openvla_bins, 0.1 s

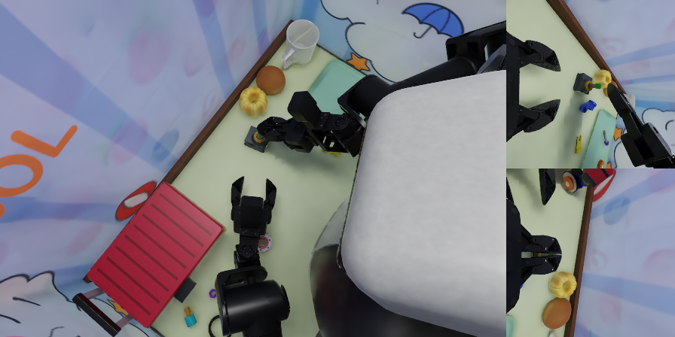R 21 -108 773, -70 -17 70, 42 -89 20, 0. L 6 32 803, 8 -68 73, 100 10 -2, 60. Camera 871, 0 -21 -98

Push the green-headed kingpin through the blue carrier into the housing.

128 129 132 128 128 128 0 128 128 128 128 128 128 166
